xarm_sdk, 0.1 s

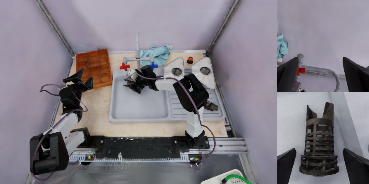R 382 26 55, 36 72 -59, 93 -29 22, 87. L 339 304 230, 100 3 -2, 1 28 96, 79. Camera -128 -28 855, 49 3 -87, 1 -100 -3
right.set_servo_cartesian([382.2, 26.2, 54.8, 160.0, -50.9, 88.8])
right.set_gripper_position(848)
left.set_servo_cartesian([338.6, 303.5, 229.7, 91.2, 16.4, 91.9])
left.set_gripper_position(773)

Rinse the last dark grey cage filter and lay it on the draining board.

right.set_servo_cartesian([379.0, 15.7, 43.0, 161.6, -49.5, 86.6])
right.set_gripper_position(850)
left.set_servo_cartesian([338.6, 303.6, 229.5, 91.3, 16.4, 91.9])
left.set_gripper_position(778)
